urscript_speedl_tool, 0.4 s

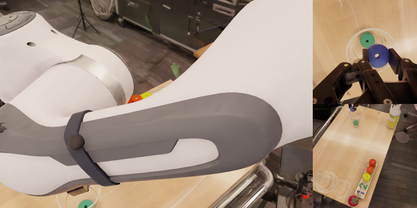R -155 469 260, 3 100 1, 37 0 -93, 35. Camera 620, 0 69 72, 100 0 0

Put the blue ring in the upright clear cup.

speedl(in_tool([0.002, -0.002, 0.095, 0.01, 0.00, -0.01]), a=5)
rq_move(181)
